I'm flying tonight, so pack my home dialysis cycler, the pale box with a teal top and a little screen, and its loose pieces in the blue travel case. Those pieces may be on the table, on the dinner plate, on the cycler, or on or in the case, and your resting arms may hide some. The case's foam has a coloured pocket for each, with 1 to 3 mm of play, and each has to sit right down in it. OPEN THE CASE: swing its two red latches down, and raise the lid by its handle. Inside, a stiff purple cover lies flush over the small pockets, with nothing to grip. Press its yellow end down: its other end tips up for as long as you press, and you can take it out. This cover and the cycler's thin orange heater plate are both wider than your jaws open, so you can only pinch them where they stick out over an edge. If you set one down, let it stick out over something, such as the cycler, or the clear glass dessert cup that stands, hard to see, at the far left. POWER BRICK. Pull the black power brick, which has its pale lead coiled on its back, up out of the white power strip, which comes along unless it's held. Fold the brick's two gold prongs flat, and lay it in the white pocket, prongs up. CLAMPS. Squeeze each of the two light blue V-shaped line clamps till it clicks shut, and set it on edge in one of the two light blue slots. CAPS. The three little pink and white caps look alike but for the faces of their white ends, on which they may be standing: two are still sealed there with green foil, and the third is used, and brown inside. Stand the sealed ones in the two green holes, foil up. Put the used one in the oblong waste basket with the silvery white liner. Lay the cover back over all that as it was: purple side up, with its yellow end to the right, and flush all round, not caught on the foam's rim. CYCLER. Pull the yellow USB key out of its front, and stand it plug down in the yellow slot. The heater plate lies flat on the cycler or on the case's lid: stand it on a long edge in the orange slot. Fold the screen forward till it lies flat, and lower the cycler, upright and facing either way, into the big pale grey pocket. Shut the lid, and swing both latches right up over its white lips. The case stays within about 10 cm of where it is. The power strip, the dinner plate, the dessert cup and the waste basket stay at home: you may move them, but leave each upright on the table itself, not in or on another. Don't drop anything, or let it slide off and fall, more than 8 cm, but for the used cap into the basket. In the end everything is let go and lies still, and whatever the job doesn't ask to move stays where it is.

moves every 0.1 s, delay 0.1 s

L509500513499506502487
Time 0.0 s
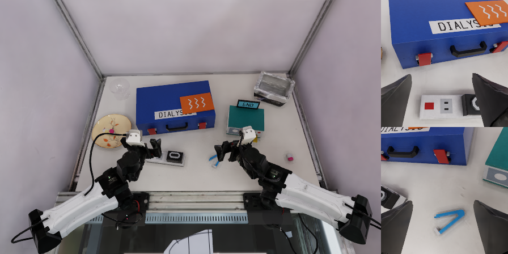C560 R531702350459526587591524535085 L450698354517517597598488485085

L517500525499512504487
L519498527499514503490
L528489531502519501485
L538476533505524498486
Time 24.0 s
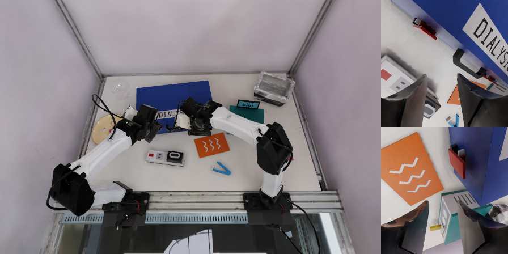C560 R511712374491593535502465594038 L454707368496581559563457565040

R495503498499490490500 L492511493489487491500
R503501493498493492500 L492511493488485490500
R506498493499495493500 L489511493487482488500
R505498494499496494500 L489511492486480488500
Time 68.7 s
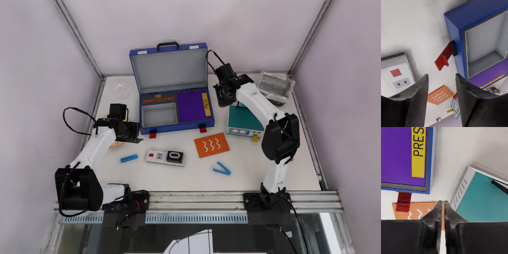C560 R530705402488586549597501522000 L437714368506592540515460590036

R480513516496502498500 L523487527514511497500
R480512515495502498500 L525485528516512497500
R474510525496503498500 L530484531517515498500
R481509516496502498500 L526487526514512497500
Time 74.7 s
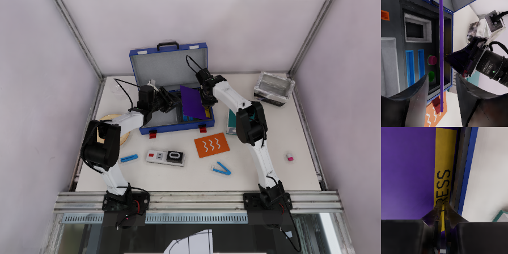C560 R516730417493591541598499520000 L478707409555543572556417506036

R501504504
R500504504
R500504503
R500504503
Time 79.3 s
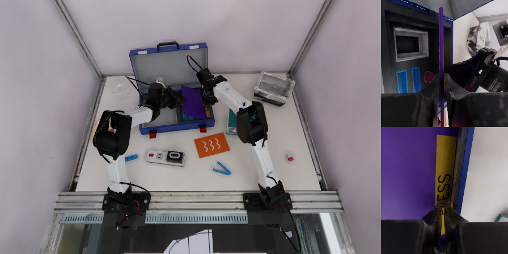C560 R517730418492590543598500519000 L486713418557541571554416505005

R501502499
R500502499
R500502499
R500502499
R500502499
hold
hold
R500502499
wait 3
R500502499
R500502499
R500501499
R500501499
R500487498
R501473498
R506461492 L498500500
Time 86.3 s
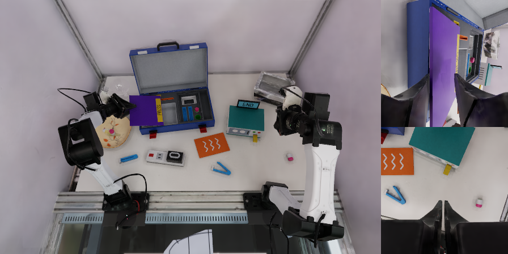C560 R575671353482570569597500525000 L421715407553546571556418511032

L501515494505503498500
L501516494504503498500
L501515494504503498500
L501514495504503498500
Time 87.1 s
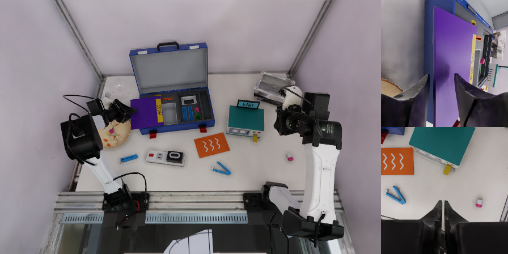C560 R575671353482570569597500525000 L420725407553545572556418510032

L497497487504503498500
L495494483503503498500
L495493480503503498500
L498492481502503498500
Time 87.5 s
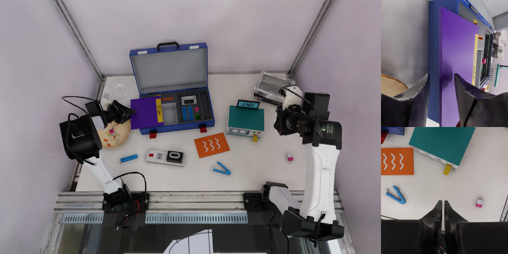C560 R575671353482570569597500525000 L418726407553544572556417509032

L501490481502504498500
L502489481502504498500
L501488481502503498500
L500488481502503498500
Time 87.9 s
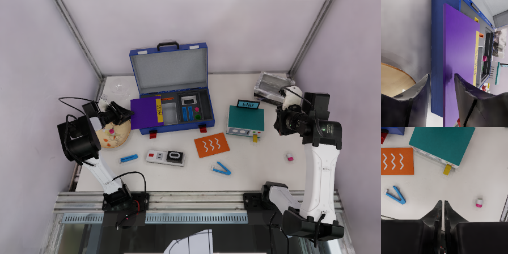C560 R575671353482570569597500525000 L416726404553544572556418509032

L501489480502503497500
L502490481501503497500
L504491483501503497500
L505492485501503497500
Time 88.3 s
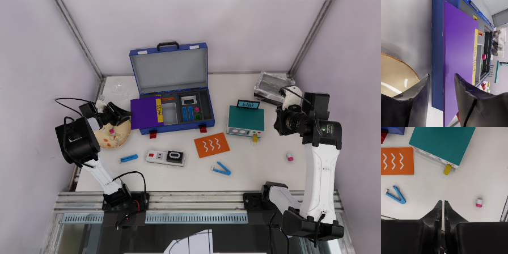C560 R575672353482570569597500525000 L414724403553544572556418509032

L506492487502503497500
L506492488502503497500
L506492488502503497500
L506493488502503497500
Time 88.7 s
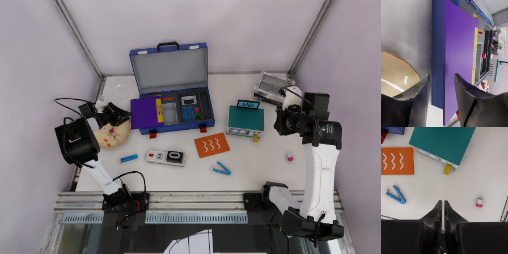C560 R575672353482570569597500525000 L414724402554544572556418509032

L505493490502502498500
L503495494
L502498498
hold
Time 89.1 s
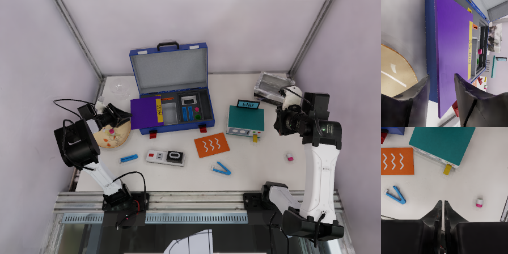C560 R575672353482570569597500525000 L416722399556542572555416506032

hold
L500502500
hold
hold
hold
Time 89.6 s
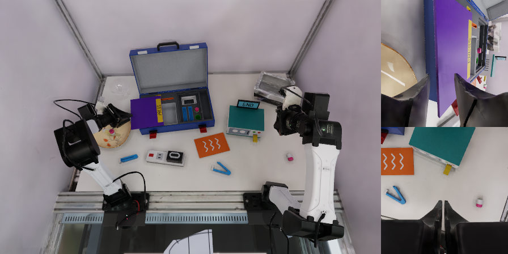C560 R575672353482570569597500525000 L416722399556542571554416506032

L499500502
L499500502
L499500502
L499500502
R486506499501495501514 L496492498
R472512498502491502511 L494483495
R460517497502486503510 L492475492
R469509497503490502500 L493476493
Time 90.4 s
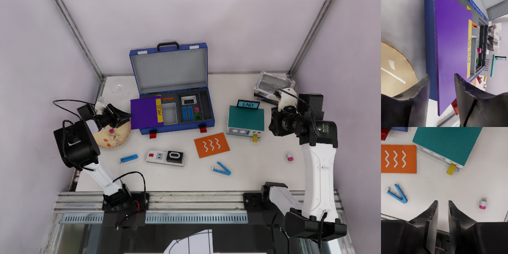C560 R570676353477572566595502531011 L415721398556542572554416507032

R471505499505491502511 L496469495
R469507501506491503511 L498464497
R460513499505488503508 L499457497
R458514499505487504512 L500458494498500500500
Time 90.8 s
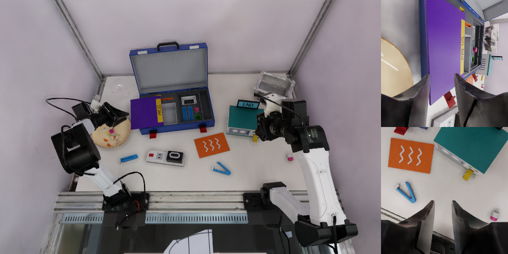C560 R559681352467570563590503543022 L413714396555542572555417507032

R458511501506488504512 L503465491496499499500
R459511502506488504508 L506474488493498499500
R458510502507488505512 L509488485489495500510
R457509502507488505512 L510496484486492501510
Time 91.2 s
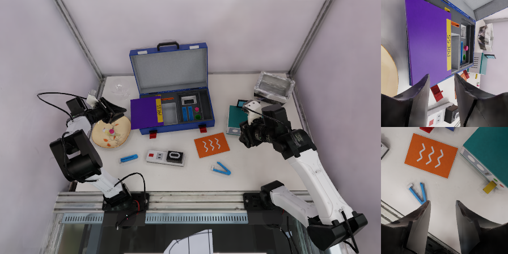C560 R546688350455568558581505558034 L414704394554543572555417507034

R457509503507488505509 L511502483484490502507
R455509503507487505512 L514508481481489502507
R455510504506487506512 L515516478479488501507
R454510503506487506508 L514520477478486501505
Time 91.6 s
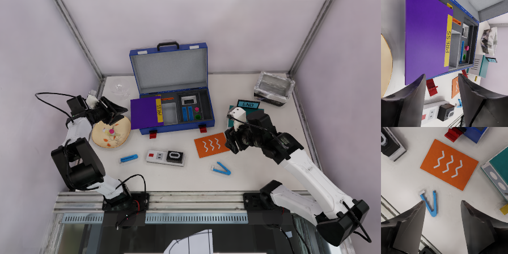C560 R533693349444565552571505570051 L417702390548551572558420518045

R454511503506487506511 L513521476478486501507
R452510501506486506510 L512519476478485502507
R452508501507485507507 L511517477479485502505
R451506501507485508500 L511518476479485502507
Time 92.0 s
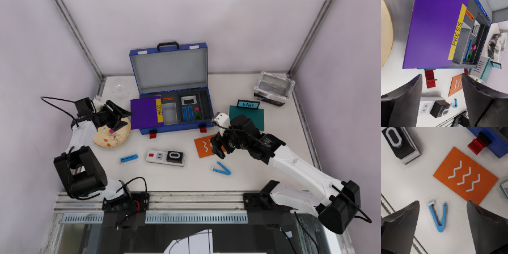C560 R520701348437563545561505579065 L421705385540562567557426535054

R450507500507484508500 L511519475478485502507
R449508498507483507500 L510519475478485502505
R448507497507481507500 L510519474478485503508
R448507497507481507500 L509519473478485503507
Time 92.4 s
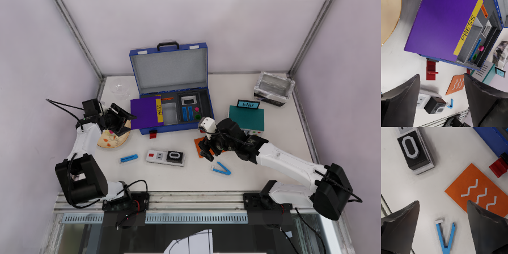C560 R507707348429560537550505586065 L426707379532573561554433551062

R449507497507480508500 L509519473478485503505
R448506496508480508500 L509519473478484503507
R447504496508480509500 L509519472478484504507
R446502495509479509500 L508519471479484504505
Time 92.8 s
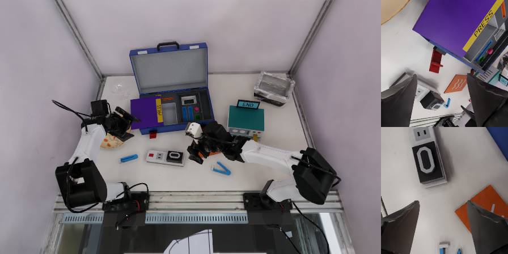C560 R494715347423559526536506593065 L430710374525582552550443566071

R451496497509481509500 L509520468477483505500
R455488499509483510500 L510521465475481506500
R466479501508488510500 L512522462472480507500
R475476502507491509500 L512522460471479507500
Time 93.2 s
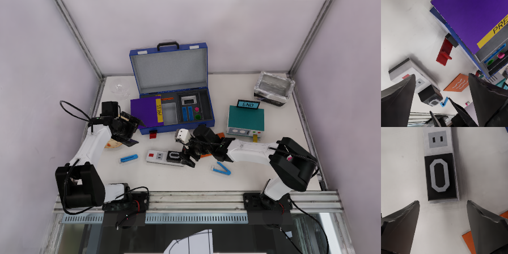C560 R483722346419557516523505597065 L436713367518590540543456579074

R482477501506493507500 L509520462472478508500
R485480500506494506500 L505518467475480508500
R487482500505495505500 L502514472478482508500
R487483500505495505500 L498508481484486507500
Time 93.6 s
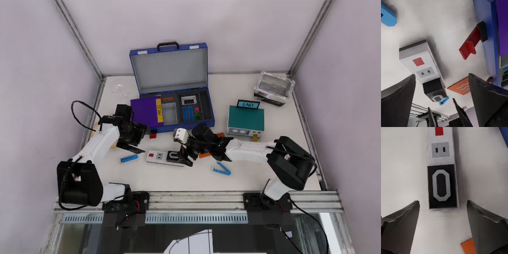C560 R481720346417554515521504598065 L441718359511597523534474590074

R489485500504496504500 L497505484487488507500
R493490500503497503500 L497503486489490507500
R497496500 L499503487489491507500
R500501499 L499503487489492507500
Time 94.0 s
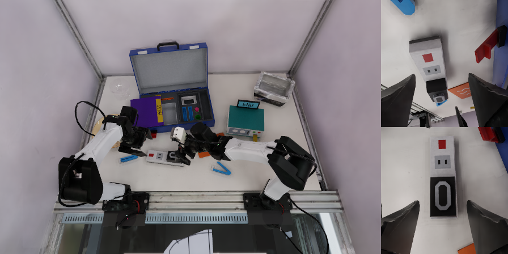C560 R478716346415550514517501599065 L443720354508599513526485596074

L498503488489492507500
L498502487489493507500
L497502488490493507500
L496501490492495507500
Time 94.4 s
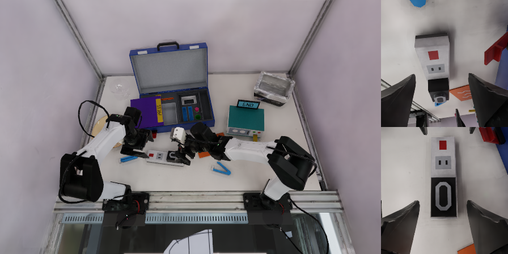C560 R477716346414550514516500599065 L445721352506600506520493598074

L494500492493496507500
L493499494494497507500
L493499494495497506500
L493499494495498506500
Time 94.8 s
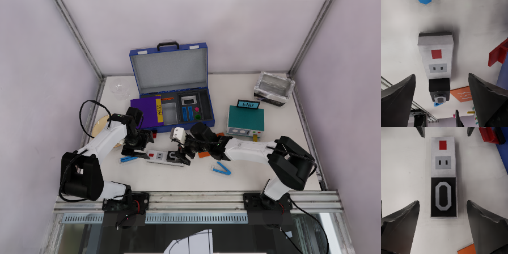C560 R477716346414550514516500599065 L445722351505600504518495598074

L493499494495498506500
L494499495496499505500
L495500495497499504500
L497501496498500503500
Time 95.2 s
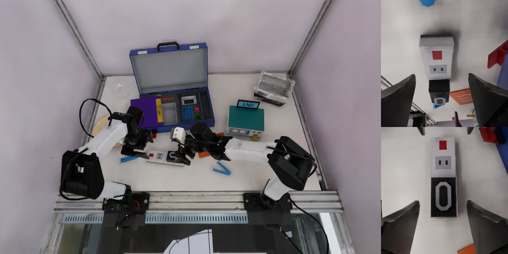C560 R477716346414550514516500599065 L445721351502600502517498599074

L498500497
hold
hold
hold
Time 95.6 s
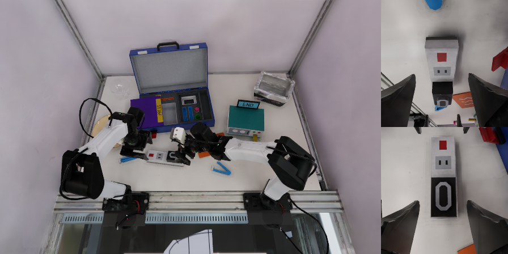C560 R477716346414550514516500599065 L444721349499600500517500599074

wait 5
R498509501 L501504501
R496518501 L502509501
R493526501 L502513500
R493530500 L502518499
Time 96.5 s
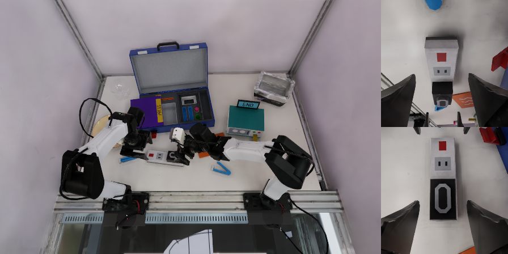C560 R476718346414550513515500599065 L444721350499600500517500599074

R493526501 L502522497
R493520502 L502524495
R494514503 L502523496498499499500
R495510502 L502523497
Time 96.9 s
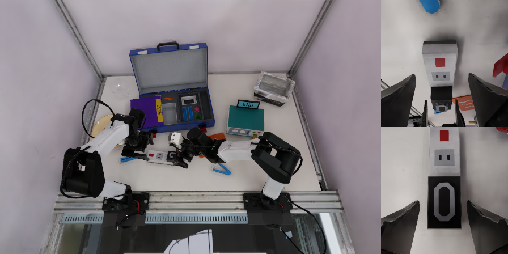C560 R474727346415551512515500599065 L444725350499600500517500598074

R498506501 L502523496
R500503500 L502523496
R501502500 L502522496
R502503500 L502520496
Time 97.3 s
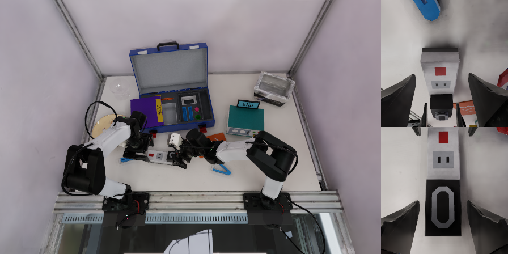C560 R473728347414550513515500599065 L444729350499600500517500599074

R502503499 L502518496
R503504499 L502517496
R502503499 L502518495
R501502500 L502519494
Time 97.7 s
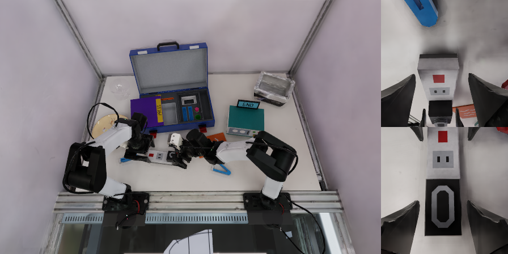C560 R473729347414550513515500599065 L444733351499600501517499599074

L501516493
L502512494
L502509494
L501509494
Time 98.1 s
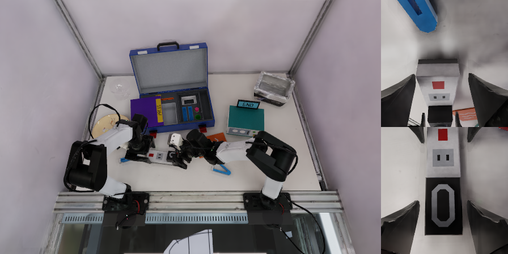C560 R473729346414550513516500599065 L445735351499600501517499599074

L501509493
L501509492
L501507493
L502504496
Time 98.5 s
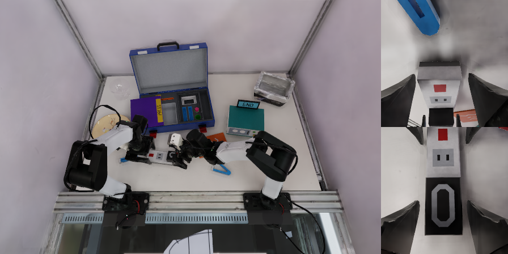C560 R473729346414550513516500599065 L444736350499600500516500599074

L502501499
hold
hold
hold
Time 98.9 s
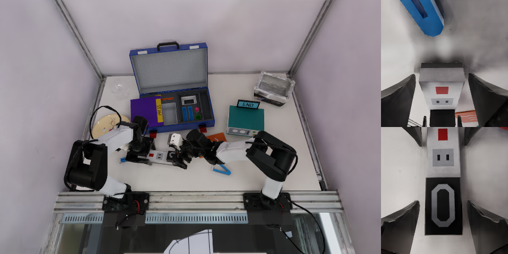C560 R473729346414550513516500599065 L445737349500600500516500599074

hold
R500499500500500500460 L500500499500500501460
R500499500500500500460 L499500499500500501460
R500499500500500500460 L499500499500500500460
R500499500500500500460 L500500499500500500460
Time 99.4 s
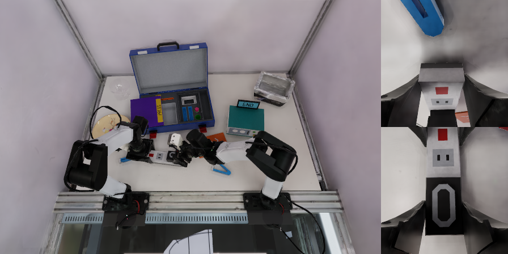C560 R473729346414550513516501599046 L445737349500600500516500599054

R500499500500500500460 L500500499500500500460
R500499500500500500460 L500500499500500500460
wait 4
L500501499
L500502499
R500495500 L500502499
R500492500 L500503499
R500487500 L500503499
R500482500 L500502499
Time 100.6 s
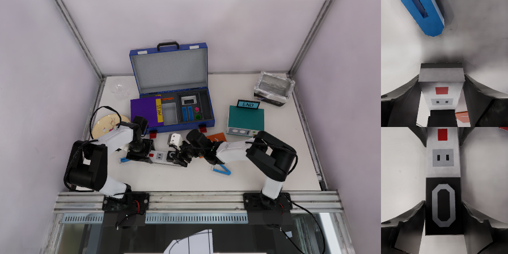C560 R473729346414550513516501599046 L445737349500600500516500599055

R500483500 L500502499
R500480500 L499502500
R499477501 L498502500
R498475501 L498502500
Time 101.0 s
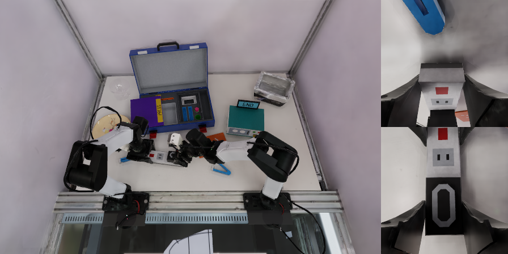C560 R474729346415552513516502599046 L445737349501600500516500599054

R498473502502500503490 L497502500
R497471502502500503490 L496502501
R496468503502500504490 L495502501500500503490
R495469503503500505490 L494502501500500503490
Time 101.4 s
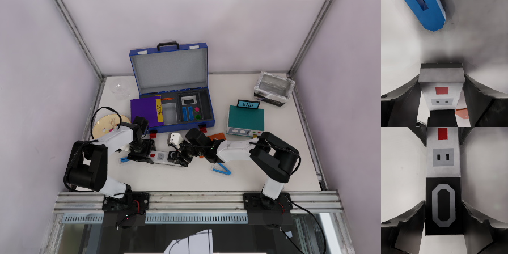C560 R475728346417554512516502599046 L447737349503600500516500599054

R495470503503499505490 L494502501500501504490
R494470503503499506490 L494502501500500504490
R494470503504499506490 L494502501500500504490
R494470503504499507490 L493502501500500504490
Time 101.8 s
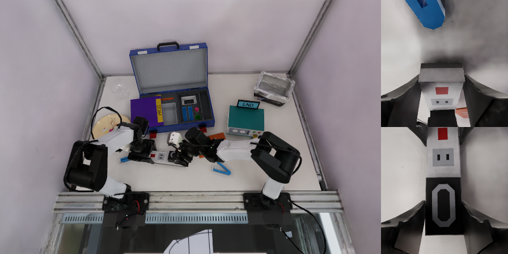C560 R475728346418555512517503599046 L447737349504600500517500599054

R494470503504499507490 L494502501500500504490
R493472503504499507490 L493502501500500504490
R494480503503499505490 L493502501500500504490
R496496503 L493502501500500504490
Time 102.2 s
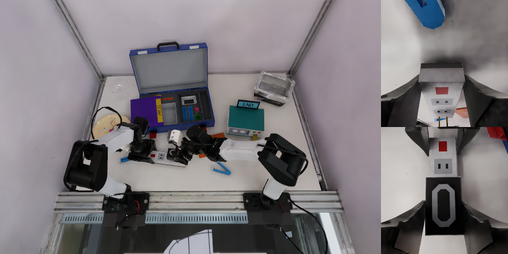C560 R474720346415550514516500599046 L447737349504600500517500599054

R499510500 L493502501500500504490
R500512499 L493502501500500504490
R500512499 L493502501500500504490
R500511500 L493502501500500504490
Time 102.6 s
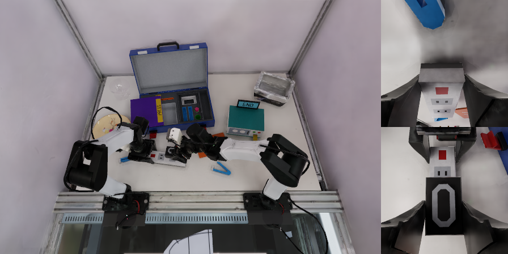C560 R473718346414549514516500599046 L447737349504600499517500599054

R500508500 L493502501500500504490
R500503500 L493502501500500504490
L493502501500500504490
L493502501500500504490
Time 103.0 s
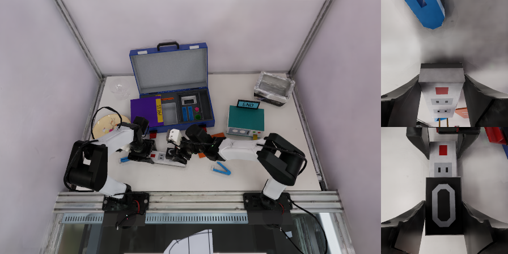C560 R473720346415551513516501599046 L447737349504600499517500599054

L493502501500500504490
L493502501500500504490
L493502501500500504490
L493502501500500504490
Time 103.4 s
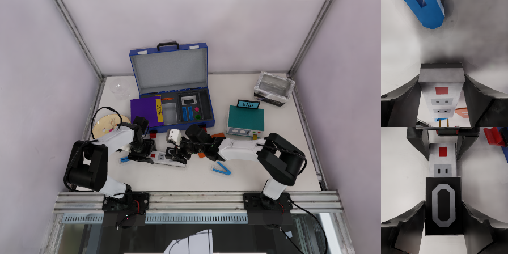C560 R473720346414550513515501599046 L447737349504600500517500599054

L493502501500500504490
R502491503496502500490 L493500501500500504490
R503481508492503501490 L493497501500500504490
R504476514485506501490 L493497501500500504490
R504470520479508503490 L494497501500500504490
R503470520474509503490 L494497502501500504505
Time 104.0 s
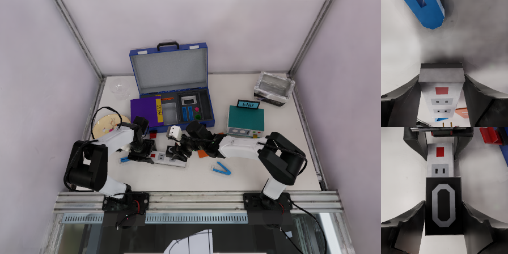C560 R474717349414550512518506598046 L447737349504600500517500599054

R504477516470509503490 L494496502501500504500
R505483511467508501490 L494496502501500503517
R505489510466508500490 L494496502501499503516
R506489509465508500490 L497495502500499501516
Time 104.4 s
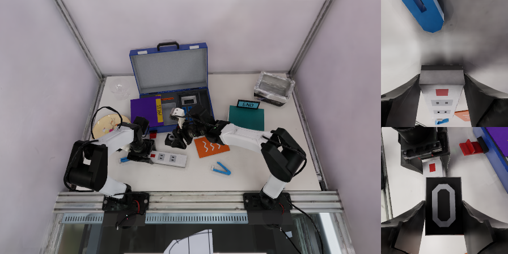C560 R474709358412547510526527593046 L445738349500600500518500598063

R505486510465508501490 L503494501
R505484510465508502490 L506479501500499496500
R505483510465508502490 L507465503501500496500
R504482510465507502490 L508452505503500496500
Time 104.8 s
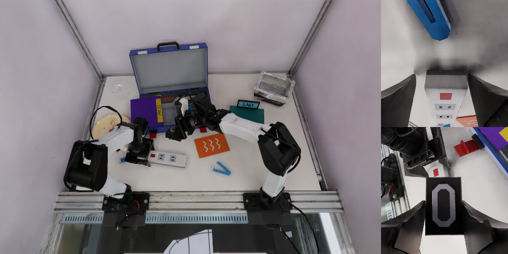C560 R475705364412547506532551580046 L443737348496600498517502598072

R504482509465507502490 L508445506504501496500
R503487503473505501490 L507460500502501496500
R504487503472505500490 L509469501507504498500
R504486504470505501490 L512475504512506500500
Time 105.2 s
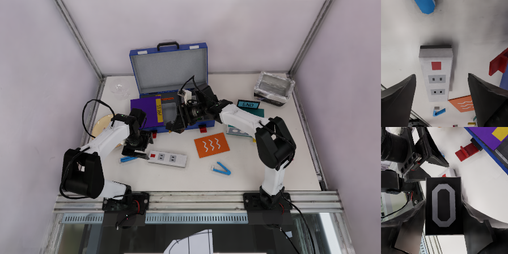C560 R476700369410544502535569563046 L444724351497600503517497598072

R503481510468507502490 L516472511520509502500
R506481513466508502490 L517470518524510502500
R506480513465508501490 L517470523527510503500
R504479512464507502490 L516470528529509502500
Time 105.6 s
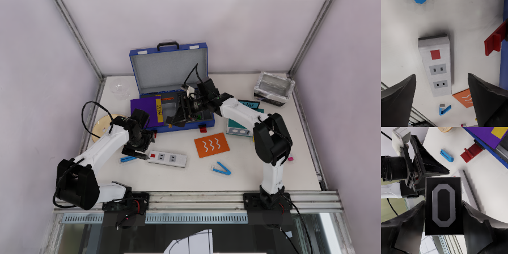C560 R477696375409541499537582543046 L446718350494598517527485595072

R504479511464507502490 L517470530530509503506
R505480510463507502490 L518469530531510502506
R505480511463507502490 L517470529530510503505
R505478512463507502490 L517472529530511503500
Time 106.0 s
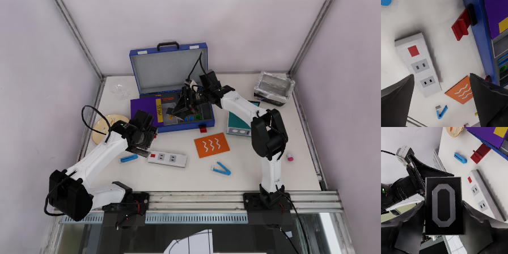C560 R478691381407537496536592517046 L450710356492591541536464586078

R505478513463508502490 L517472528530511504500
R505477513463508502490 L517471528531512504500
R505477513463508503490 L518468528532512503500
R505477514463507503490 L519466529532512503500
